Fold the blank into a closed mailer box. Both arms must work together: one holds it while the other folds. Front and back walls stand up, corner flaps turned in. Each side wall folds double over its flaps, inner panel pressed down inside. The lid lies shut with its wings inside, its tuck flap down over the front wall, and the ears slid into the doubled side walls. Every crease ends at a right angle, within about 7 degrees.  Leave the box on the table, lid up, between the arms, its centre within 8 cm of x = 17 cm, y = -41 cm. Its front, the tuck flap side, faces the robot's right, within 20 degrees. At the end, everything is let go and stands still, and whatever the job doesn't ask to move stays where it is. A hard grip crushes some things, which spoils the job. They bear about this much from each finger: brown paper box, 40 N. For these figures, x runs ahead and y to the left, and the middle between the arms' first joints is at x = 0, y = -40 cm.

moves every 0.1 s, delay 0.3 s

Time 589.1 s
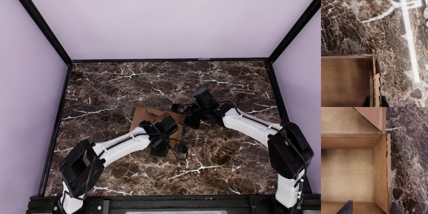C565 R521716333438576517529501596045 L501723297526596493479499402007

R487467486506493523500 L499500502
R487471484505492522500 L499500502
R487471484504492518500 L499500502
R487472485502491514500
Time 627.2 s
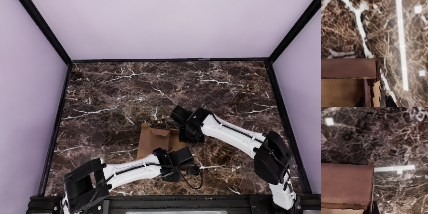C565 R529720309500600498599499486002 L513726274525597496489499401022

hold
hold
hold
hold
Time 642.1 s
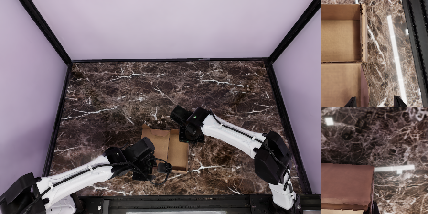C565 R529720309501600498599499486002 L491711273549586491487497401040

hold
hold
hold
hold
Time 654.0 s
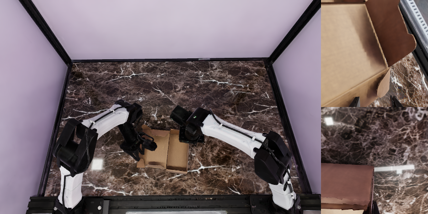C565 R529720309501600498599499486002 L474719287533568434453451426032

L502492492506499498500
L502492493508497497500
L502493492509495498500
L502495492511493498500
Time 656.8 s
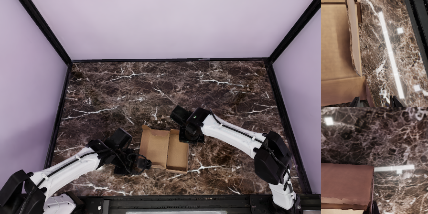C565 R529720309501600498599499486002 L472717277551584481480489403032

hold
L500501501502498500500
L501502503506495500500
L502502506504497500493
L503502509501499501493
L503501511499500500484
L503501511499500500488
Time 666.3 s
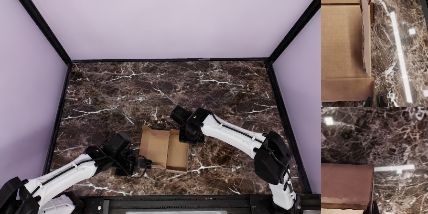C565 R529720308501600498599499486002 L473718278553585492488499401004

L499501501500500501505
L499501500500500501505
hold
hold
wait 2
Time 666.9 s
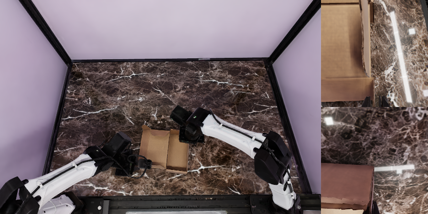C565 R529720308501600498599499486002 L473718278553585492488499401008

L500500502500500500506
L500499502500500500506
L500499502
L501498502
L502498502
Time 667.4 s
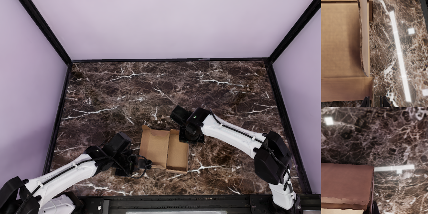C565 R529720308501600498599499486002 L473719278552585491488498401014

L502498502
L501498501501500500505
L500499501501500500505
hold
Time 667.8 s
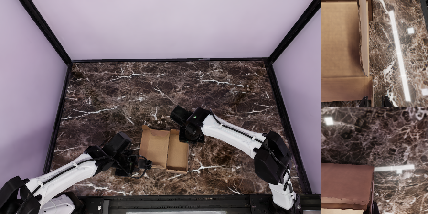C565 R529720308501600498599499486002 L473718278552585491487498401014

hold
hold
hold
L500500501500500500505
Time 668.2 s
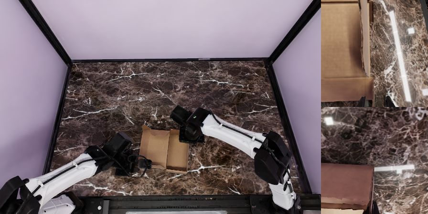C565 R529720308501600498599499486002 L473718278552585492487498401018

L500500501500500500505
hold
hold
hold
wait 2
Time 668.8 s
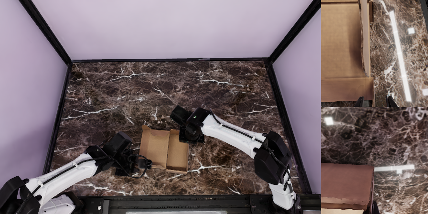C565 R529720308501600498599499486002 L473718278552585492487498401023

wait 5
L500500499502498500491
L500500498504496499491
L499500499504496499485
L500500498504497499491
L500500498502497499495
L500501498
L500501498
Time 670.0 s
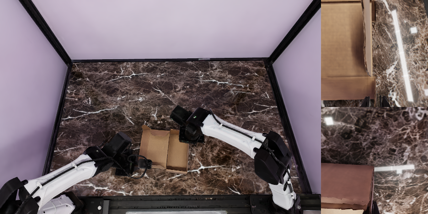C565 R529720308501600498599499486002 L473718279552585495488501401002

L500501498
L500501498
hold
hold
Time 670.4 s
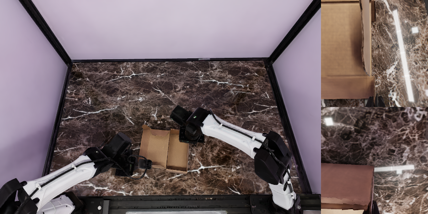C565 R529720309501600498599499486002 L473718279552585496489502401001

hold
hold
hold
L500500499500501500507
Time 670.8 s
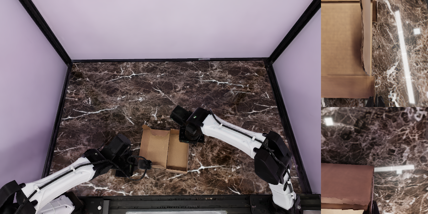C565 R529720309501600498599499486002 L473718279553585497491503400001

L500500499500501500507
L500500499499501500510
L500500499499501500507
L500500499499501500510
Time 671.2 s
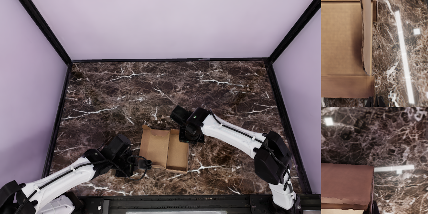C565 R529720309501600498599499486002 L473718278553585497491502400005

L499500499499502500506
L500500500499502500510
L499500499499502500507
L500500500498502500505
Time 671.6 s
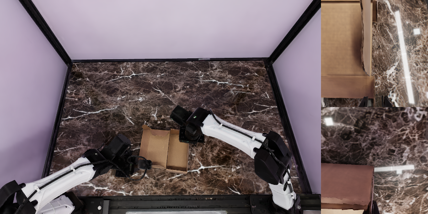C565 R529720309501600498599499486002 L473718278553585497491502400017

L500500500497502500500
L501500500497502500500
L501498502
L502497503
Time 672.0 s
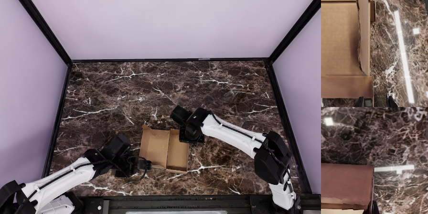C565 R529720309501600498599499486002 L473719278552585495489501401023

L502497503
L501499502
hold
hold
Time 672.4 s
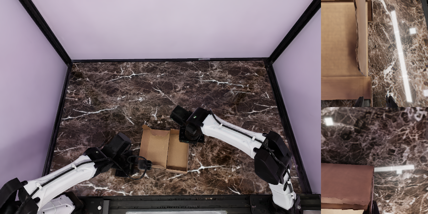C565 R529720309501600498599499486002 L473718278553585493488499401023

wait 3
L500500500500500500509
L500500501500500500509
L499500501500500500506
hold
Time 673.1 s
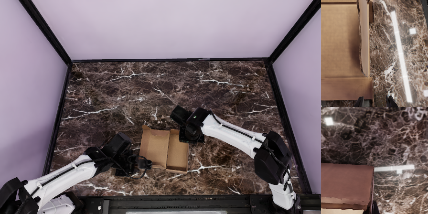C565 R529720309501600498599499486002 L473718278553585493488499401026

L497497500
L495493500
L493490500499500499500
L492488500
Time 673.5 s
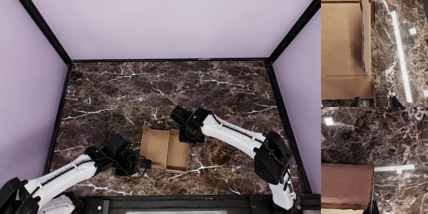C565 R529720309501600498599499486002 L473718278552585493488499401032

L490483500
L488480499
L487477500
L486478499
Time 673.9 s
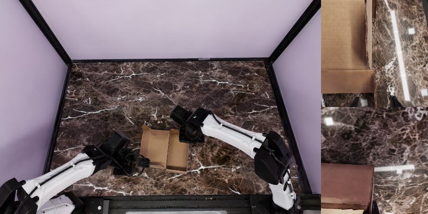C565 R529720309501600498599499486002 L470717279552585492490497401032

L489483497
L492488495
L500488504502502500500
L506484515505502499500
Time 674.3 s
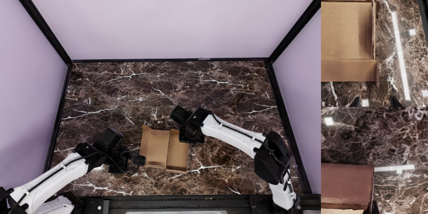C565 R529720309501600498599499486002 L467711281553584494490499400032

L512480526508501498500
L513481531508501498500
L514490527508501498500
L515495524508500498500
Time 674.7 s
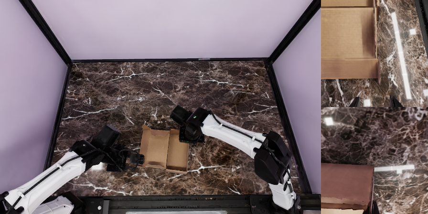C565 R529720309501600498599499486002 L468706284555584496488502401032

L518498521509500497500
L521496523510500496500
L525494525512500495500
L527493526513500494500
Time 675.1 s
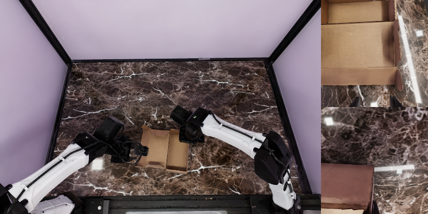C565 R529720309501600498599499486002 L472704290557582499488507401032

L527493526513499494500
L526493527513499494500
L523494527512498494500
L520494526513497494500
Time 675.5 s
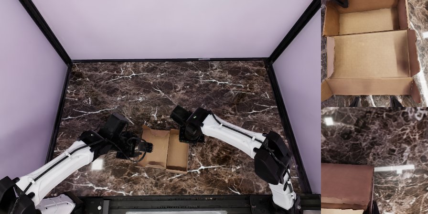C565 R529720309501600498599499486002 L478703296561580504486515402032

L517496524513496494500
L516497523513496494500
L514499522512496495500
L513504520510496496500
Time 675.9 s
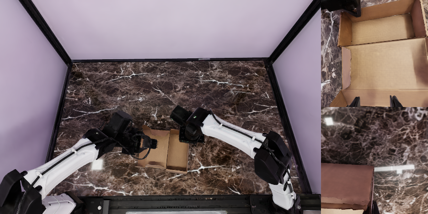C565 R529720309501600498599499486002 L483703302564576510487524404032

L511506518510496496500
L511506517510496496500
L508506512508496497500
L506506508505497498500
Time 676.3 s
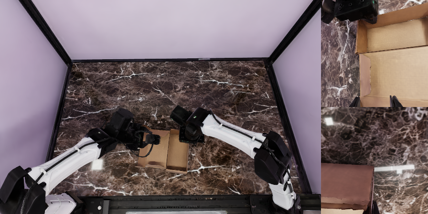C565 R529720309501600498599499486002 L487702308568571518489534407032

L503506504503497499500
L502506501502497499500
L501506500502497500500
L500507499501497500500
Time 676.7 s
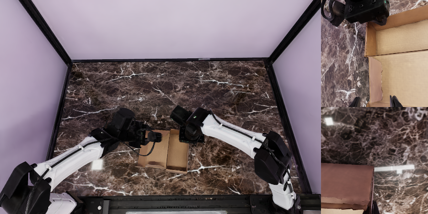C565 R529720309501600498599499486002 L489702311570568522491539408032

L500506499501497500500
L500505499
L501502500
hold
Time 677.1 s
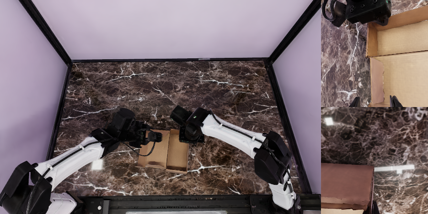C565 R529720309501600498599499486002 L489703311570568523491540409032

hold
hold
hold
hold
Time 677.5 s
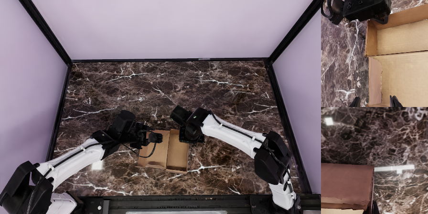C565 R529720309501600498599499486002 L489704311570567525493541409032

hold
L499501499500502498500
L499502499501503495500
L499502499501504492500
L500501500502505490500
L501497503503506488500
L502496504503507487500
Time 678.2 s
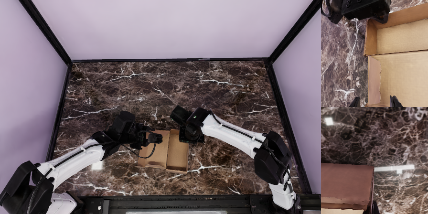C565 R529720309501600498599499486002 L489706310571567524493540409032

L504500503503506490500
L505504502503505493500
L506507501503504495500
L506508502503503496500
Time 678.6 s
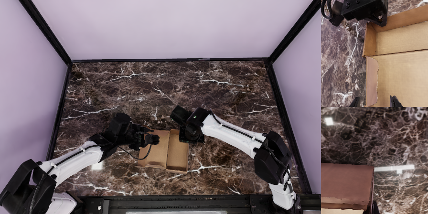C565 R529720309501600498599499486002 L488706311577560523495542409032

L505508505503503497500
L505507507502503498500
L506506509502503498500
L506505510502503498500
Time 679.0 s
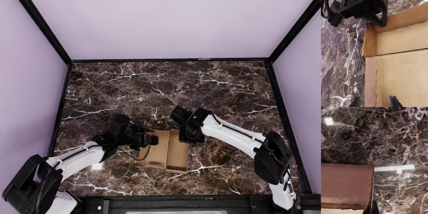C565 R529720309501600498599499486002 L489710311578558524495543410032

L506501515503503497500
L507497519503503497500
L508492520502503497500
L507488519501503497500
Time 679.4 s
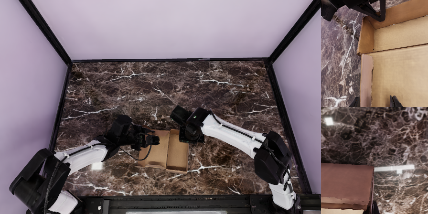C565 R529720309501600498599499486002 L490715312578559523495542409032

L505488515497504497500
L503492511494504499500
L501496509490504500500
L501498507489504501500
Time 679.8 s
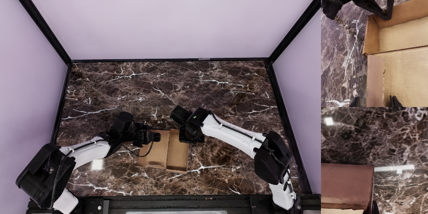C565 R529720309501600498599499486002 L492713316579557523496542409032

L500499506488505501500
L500499505488504501500
L499500503488504500500
L499500501489504500500
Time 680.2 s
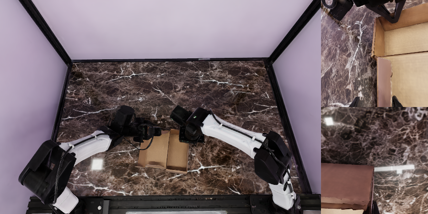C565 R529720309501600498599499486002 L492712319579559518494535407032

L499499500489504500500
L499498502490504500500
L499498503489504500500
L499498504489504499500
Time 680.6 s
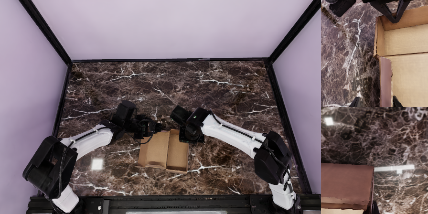C565 R529720309501600498599499486002 L492713320578562512493527404032

L499499503488504500500
L499499501487504500500
L499498499490504499500
L498497498493503499500
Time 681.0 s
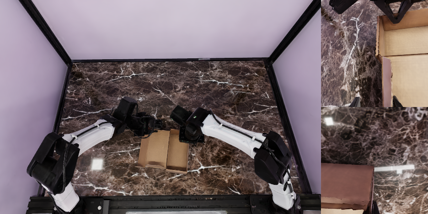C565 R529720309501600498599499486002 L493713322577563506492519402032

L497497497495503498500
L498496499496503498500
L499495500497503498500
L499495501498503498500
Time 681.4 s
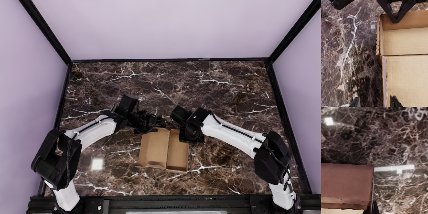C565 R529720309501600498599499486002 L493714322577564501491512401032

L499495501499502498500
L499497499
L500499498
hold
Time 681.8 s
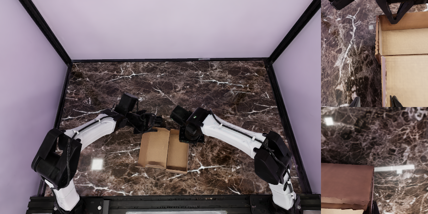C565 R529720309501600498599499486002 L492713322577563499490511401032

hold
hold
hold
hold
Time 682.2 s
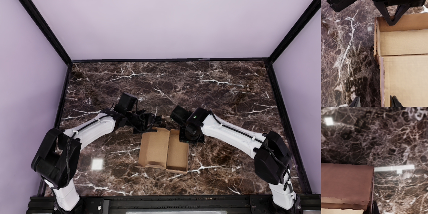C565 R529720309501600498599499486002 L492713322578563498489510401032

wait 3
L497498501500500500522
L493495500500500500522
L489492500500500500514
L486490499
L486486497
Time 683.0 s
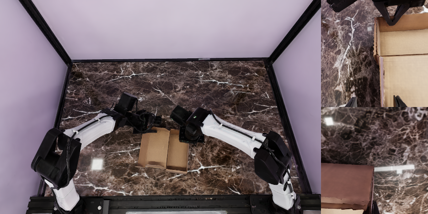C565 R529720309501600498599499486002 L492712322578563498489510401053

L486482496
L485479497
L483477498503501498500
L481477499503501498500
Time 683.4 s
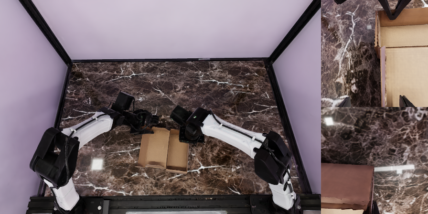C565 R529720309501600498599499486002 L488713322577564497490507401053

L481478499502501498500
L485483497500502501486
L489486497499503503486
L492489497499504505491
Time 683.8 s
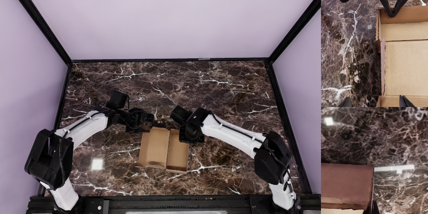C565 R529720309501600498599499486002 L483710323577564498491508401053

L491494497498503507500
L489500496496503509500
L486506496494502511500
L485511497494502513500
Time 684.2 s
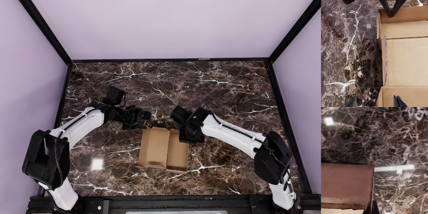C565 R529720309501600498599499486002 L481706324576565496488509401040

L484514496493501514500
L483514495493501514500
L483513495494501514500
L483512496494501514500
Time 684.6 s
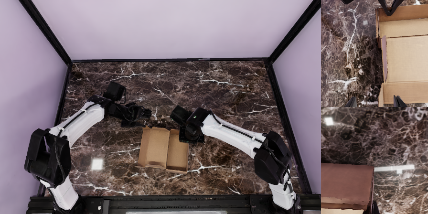C565 R529720309501600498599499486002 L479705325571570492485505401040

L483512496494501514500
L483512496494502514500
L482512496493502514500
L482512495493502514500
